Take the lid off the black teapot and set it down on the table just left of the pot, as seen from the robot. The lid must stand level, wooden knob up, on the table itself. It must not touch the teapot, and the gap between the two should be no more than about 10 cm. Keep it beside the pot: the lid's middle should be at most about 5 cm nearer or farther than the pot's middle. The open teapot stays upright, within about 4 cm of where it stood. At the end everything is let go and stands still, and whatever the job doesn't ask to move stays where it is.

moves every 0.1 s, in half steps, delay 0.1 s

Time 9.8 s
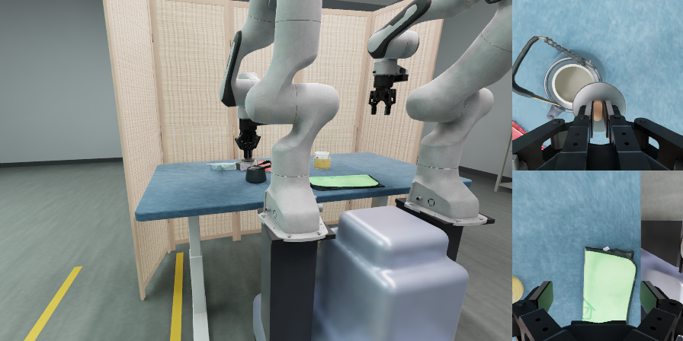C516 R633521531499600497517497401085e652434416 L489564521499600498427498432011e516427436

L410522492
L425522497
L438544502
L454562507
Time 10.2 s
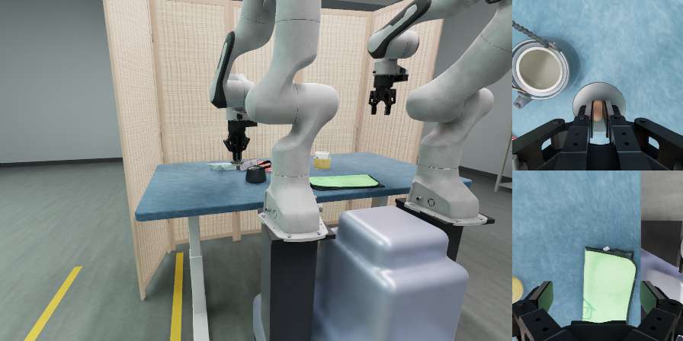C516 R633521531499600497517497401085e652434416 L478566518499600497426497432011e514427439

L464574509
L468576508
L472556509
L475548511
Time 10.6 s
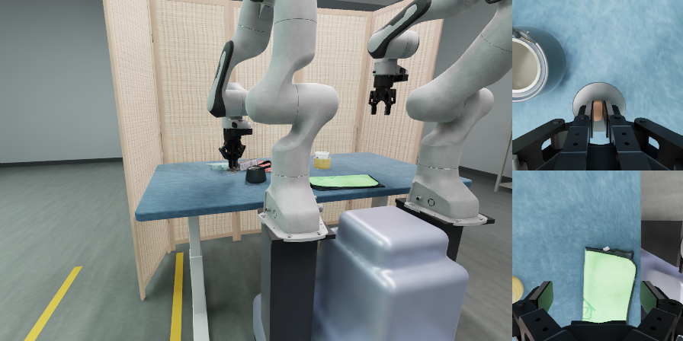C516 R633521531499600497517497401085e652434416 L474574518500600497426498433011e512429447

L481538513
L485534513
L489532512
L489528512
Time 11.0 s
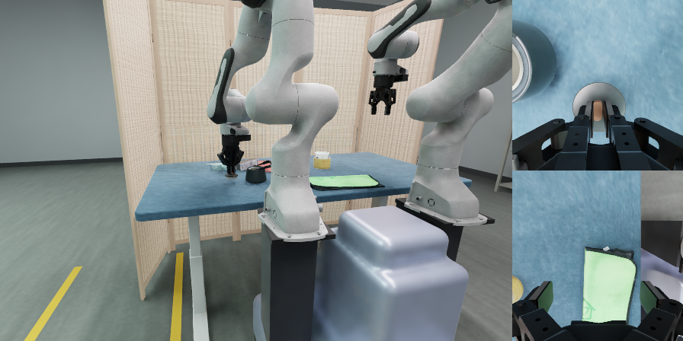C516 R633521531499600497517497401085e652434416 L472581517500600496426497433011e511431455

L489526512
L489524512
L489524512
L489522512
